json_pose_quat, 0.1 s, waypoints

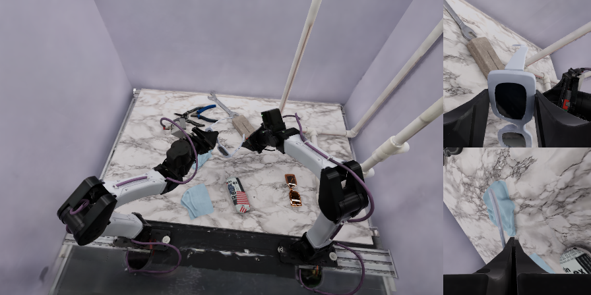R 379 -50 136, 48 43 -76, -46 -62 -64, 0. L 350 84 221, 96 -29 -5, -16 -67 72, 45. Camera -158 10 923, 54 3 -84, 9 -100 2
{"right": {"position": [0.379, -0.050, 0.136], "rotation": [0.302, -0.884, 0.315, -0.166], "gripper": 0.000}, "left": {"position": [0.350, 0.084, 0.221], "rotation": [0.361, 0.699, 0.186, 0.588], "gripper": 0.045}}

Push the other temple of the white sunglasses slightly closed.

{"right": {"position": [0.384, -0.044, 0.139], "rotation": [0.302, -0.883, 0.318, -0.169]}, "left": {"rotation": [0.359, 0.699, 0.188, 0.590], "gripper": 0.000}}
